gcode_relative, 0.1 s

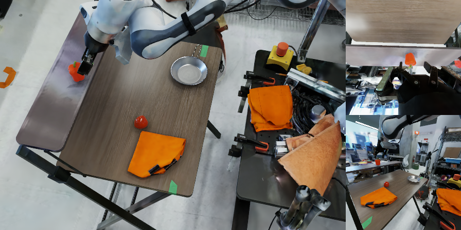R 869 84 214, 46 6 -89, -9 100 2, 76. Camera 402 798 1173, 13 -52 -84, -97 -25 0

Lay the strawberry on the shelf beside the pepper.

G91 G1 X-18.2 Y0.0 Z-1.4 A-0.3 B-0.2 C-0.7 S76.0
